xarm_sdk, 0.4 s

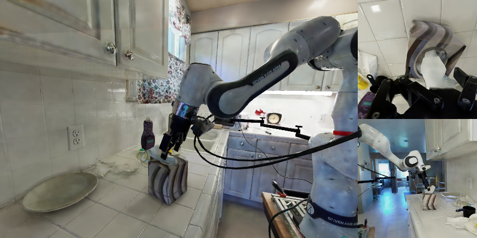R 580 56 158, 31 -10 -95, 28 96 -1, 84. Camera 434 567 383, 22 -96 -16, -97 -22 3
arm.set_servo_cartesian([580.2, 55.5, 158.3, -179.3, 18.7, 164.2])
arm.set_gripper_position(850)

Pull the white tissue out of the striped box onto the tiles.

arm.set_servo_cartesian([587.3, 55.8, 153.2, -180.1, 20.0, 164.0])
